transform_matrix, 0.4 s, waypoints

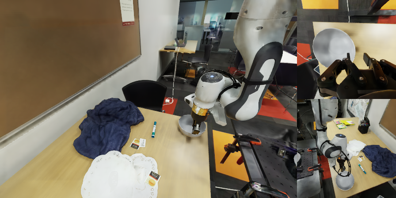R 384 -165 113, 0 -17 -99, -1 99 -17, 45. Camera 473 353 633, 27 -78 -56, -95 -32 -2
matrix: -1.000 -0.012 -0.004 0.384 -0.011 0.986 -0.167 -0.165 0.006 -0.167 -0.986 0.113; gripper: 0.045

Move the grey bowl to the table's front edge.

matrix: -1.000 -0.012 -0.004 0.387 -0.011 0.986 -0.167 -0.175 0.006 -0.167 -0.986 0.050
